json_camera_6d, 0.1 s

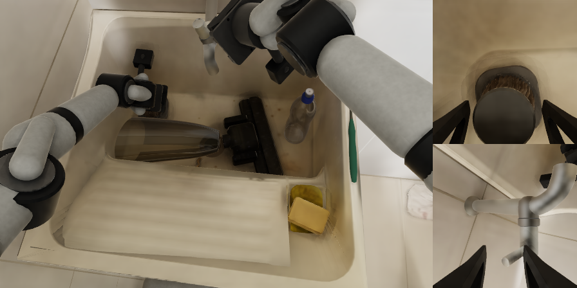R 11 -204 542, -41 -38 83, -67 74 1, 36. L -179 -123 875, 4 -8 100, 99 12 -3, 69. Camera 811, -6 -41 -91
{"right": {"position": [0.011, -0.204, 0.542], "rotation": [0.621, 0.554, 0.554, -0.670, 0.743, 0.009], "gripper": 0.036}, "left": {"position": [-0.179, -0.123, 0.875], "rotation": [0.118, -0.989, -0.085, 0.992, 0.120, -0.026], "gripper": 0.069}}

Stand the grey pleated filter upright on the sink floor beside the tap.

{"right": {"position": [0.009, -0.203, 0.542], "rotation": [0.622, 0.554, 0.553, -0.665, 0.747, 0.001], "gripper": 0.037}, "left": {"position": [-0.179, -0.119, 0.879], "rotation": [0.117, -0.990, -0.084, 0.993, 0.120, -0.024], "gripper": 0.064}}
